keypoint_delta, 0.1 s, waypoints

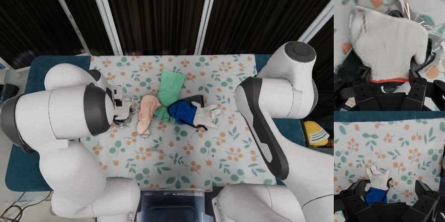R 309 774 322, 1 100 1, -2 1 -100, 85. L -270 1072 417, 0 100 0, 10 0 -100, 61. Camera 1098, 1 93 35, 100 -1 0

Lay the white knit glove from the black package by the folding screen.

L501474498496500540504500460
